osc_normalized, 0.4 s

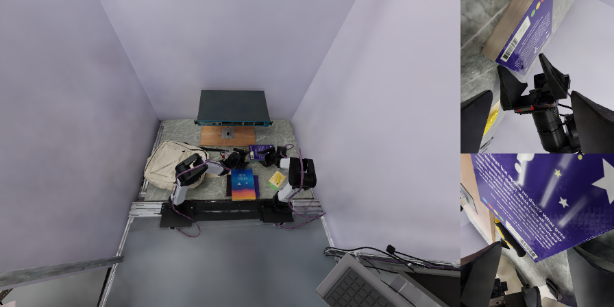R 351 -245 37, 64 35 -68, -63 -26 -73, 70. L 321 -142 85, 68 -58 -46, 52 -7 85, 84. Camera -180 12 975, 51 -3 -86, -2 -100 3

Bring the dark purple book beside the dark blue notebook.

[0.048, -0.009, 0.184, -0.014, -0.043, -0.013, -0.59, 0.002, 0.006, 0.001, 0.005, -0.002, 0.002, -0.92]
